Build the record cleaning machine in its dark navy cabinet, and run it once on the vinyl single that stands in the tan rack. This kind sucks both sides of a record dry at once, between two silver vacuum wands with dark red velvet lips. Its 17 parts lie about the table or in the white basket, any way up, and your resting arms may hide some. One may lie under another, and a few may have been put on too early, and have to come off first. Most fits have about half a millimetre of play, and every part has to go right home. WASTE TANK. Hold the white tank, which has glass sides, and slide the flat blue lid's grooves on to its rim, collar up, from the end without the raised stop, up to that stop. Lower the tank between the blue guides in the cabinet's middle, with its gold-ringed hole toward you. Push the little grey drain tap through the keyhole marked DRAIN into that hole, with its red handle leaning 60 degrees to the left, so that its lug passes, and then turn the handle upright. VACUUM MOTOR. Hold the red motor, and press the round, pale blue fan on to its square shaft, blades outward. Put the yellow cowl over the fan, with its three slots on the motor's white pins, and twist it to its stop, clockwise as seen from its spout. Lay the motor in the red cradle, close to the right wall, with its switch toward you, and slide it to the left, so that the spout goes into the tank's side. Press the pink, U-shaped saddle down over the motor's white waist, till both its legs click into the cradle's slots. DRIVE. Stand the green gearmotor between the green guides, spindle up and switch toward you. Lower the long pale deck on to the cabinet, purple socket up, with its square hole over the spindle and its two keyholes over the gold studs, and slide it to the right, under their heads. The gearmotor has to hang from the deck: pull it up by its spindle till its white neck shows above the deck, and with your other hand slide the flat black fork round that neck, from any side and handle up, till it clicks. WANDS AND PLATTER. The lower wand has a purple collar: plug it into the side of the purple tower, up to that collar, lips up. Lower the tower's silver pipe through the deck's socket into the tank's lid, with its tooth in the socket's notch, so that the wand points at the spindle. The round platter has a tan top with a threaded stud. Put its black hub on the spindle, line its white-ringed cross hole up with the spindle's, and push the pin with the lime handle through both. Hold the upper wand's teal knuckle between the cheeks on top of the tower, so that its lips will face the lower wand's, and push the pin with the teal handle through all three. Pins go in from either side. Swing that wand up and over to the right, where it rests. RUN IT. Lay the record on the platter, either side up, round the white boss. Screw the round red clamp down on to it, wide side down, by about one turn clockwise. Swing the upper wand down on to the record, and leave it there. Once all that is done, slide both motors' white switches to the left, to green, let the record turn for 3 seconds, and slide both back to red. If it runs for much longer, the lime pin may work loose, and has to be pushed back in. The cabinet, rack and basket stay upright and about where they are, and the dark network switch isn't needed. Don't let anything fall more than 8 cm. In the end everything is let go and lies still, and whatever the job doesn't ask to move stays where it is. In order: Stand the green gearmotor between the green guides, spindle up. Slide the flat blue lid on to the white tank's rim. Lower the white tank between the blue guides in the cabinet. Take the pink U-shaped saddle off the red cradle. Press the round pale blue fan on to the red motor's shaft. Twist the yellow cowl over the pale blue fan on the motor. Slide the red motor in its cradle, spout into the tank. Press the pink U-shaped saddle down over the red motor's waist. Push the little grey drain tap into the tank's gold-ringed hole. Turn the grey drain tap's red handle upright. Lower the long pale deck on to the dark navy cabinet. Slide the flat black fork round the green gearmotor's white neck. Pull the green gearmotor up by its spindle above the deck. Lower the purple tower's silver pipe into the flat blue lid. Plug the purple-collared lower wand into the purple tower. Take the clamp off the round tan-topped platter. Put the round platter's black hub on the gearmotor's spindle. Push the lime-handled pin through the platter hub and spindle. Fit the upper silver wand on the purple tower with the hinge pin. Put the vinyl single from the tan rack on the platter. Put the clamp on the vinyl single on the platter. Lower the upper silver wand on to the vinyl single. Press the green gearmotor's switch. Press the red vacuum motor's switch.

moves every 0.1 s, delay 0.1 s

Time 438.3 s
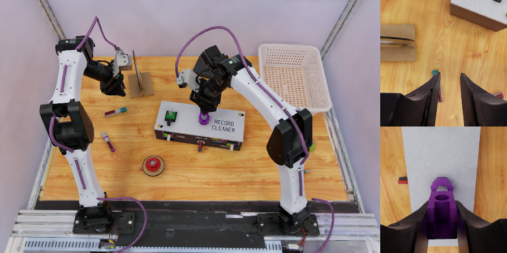C559 R509699388451587509516499599030 L441696405569572512519499402027

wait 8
R500504501500499500490
R499507502501499501490
R499508503
R499511502
R498509503
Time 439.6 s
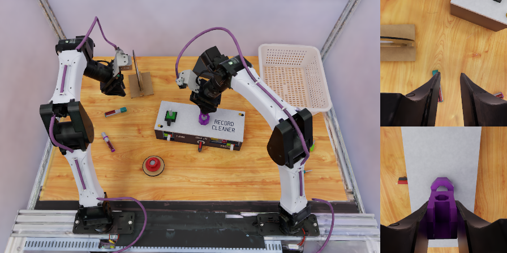C559 R509700388451587509516499599030 L441696405569572512519499402027

R499508502
R499507502
R499507502
R499505502
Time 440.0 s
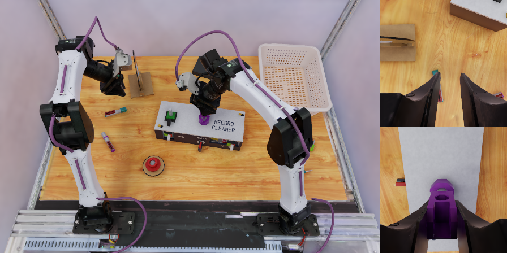C559 R509703388451587508516500599030 L441696405569572512519499402027

R499505502
R499505502
R499504502
R499505502
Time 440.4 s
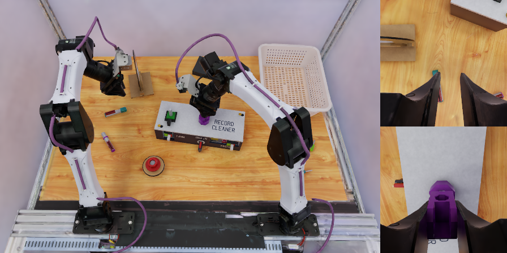C559 R509706388451587508516500599030 L441696405569572512519499402027

R500505502
R500504502
R500504501
R501504500501500502490
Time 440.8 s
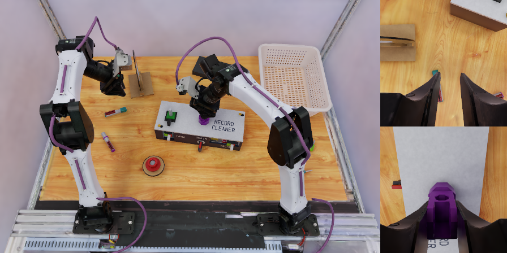C559 R509708388451587508516500599030 L441696405569572512519499402027

R501505499
R501504499
R501503500
R501504500
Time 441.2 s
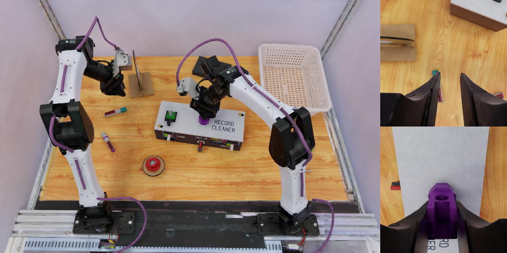C559 R509709388451587509516499599030 L441696405569572512519499402027

R501504500
R501504500
R501504500
R501503500
R500503499
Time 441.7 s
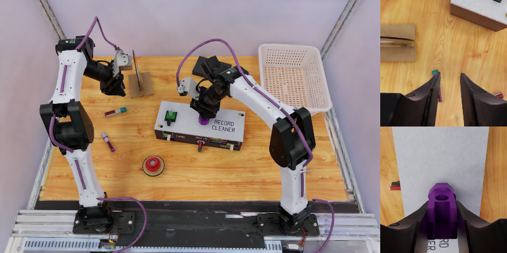C559 R509709388450586510516498599030 L441696405569572512519499402027

R499503499
R499503499
R499503499
R499503499
R499503499
R499503499
R499503499
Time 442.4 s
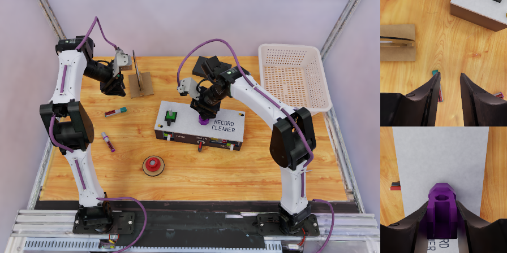C559 R509709388450586510516499599030 L441696405569572512519499402027

R500503499
R500503499
R500503499499500499516 L494506499496490505519
R501503499499500499516 L488511498491481509519
R502502498498500498515 L480520490485464516518
R504500498 L474520485483452522505
